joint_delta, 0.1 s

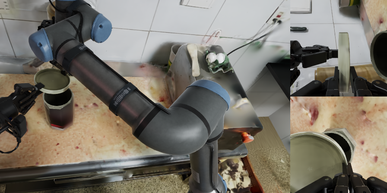R joints -48 -121 -57 -93 101 -9, 578 79 302, -14 12 -98, 75 -63 -18, 1. L joints -64 -91 -148 34 26 112, 487 154 315, 75 -63 -19, -15 12 -98, 18. Camera 5 1 969, 54 -27 -80, -16 -96 22

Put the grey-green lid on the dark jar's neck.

R500500500500500500499 L500500500500500500482
